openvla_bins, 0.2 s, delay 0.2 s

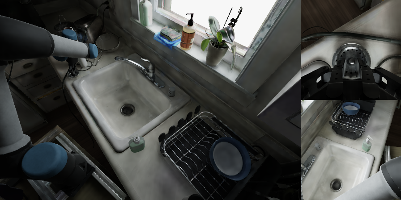R -544 -196 1025, -31 60 74, -10 -79 60, 23. Camera 744, 0 -60 -80

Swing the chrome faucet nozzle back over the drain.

147 116 112 129 139 138 69
